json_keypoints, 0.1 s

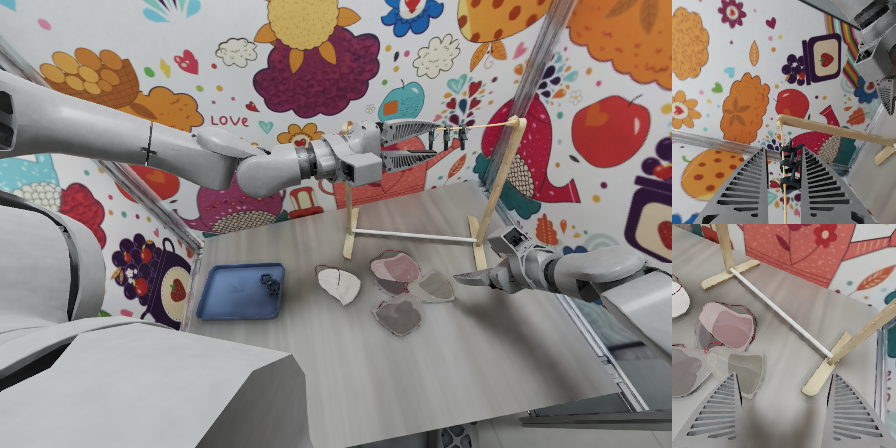R 441 -151 142, 47 31 -83, 70 -70 14, 119. L 519 7 466, 51 -84 -17, -34 -1 -94, 44. Base. Head 15 54. Camera 52 41 819, 55 24 -80, 22 -97 -14
{"right": {"points": [385.0, -188.6, 241.3, 392.5, -103.2, 132.4, 490.3, -199.8, 151.9]}, "left": {"points": [457.4, 107.9, 486.6, 507.7, 6.4, 435.8, 529.5, 7.2, 496.2]}, "base": [0.0, 0.0, 0.000], "head": [0.258, 0.949]}

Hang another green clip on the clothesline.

{"right": {"points": [385.0, -188.7, 241.2, 392.7, -103.3, 132.4, 490.3, -200.0, 151.8]}, "left": {"points": [452.0, 109.8, 491.8, 501.8, 8.4, 439.7, 524.4, 9.1, 501.6]}, "head": [0.257, 0.946]}
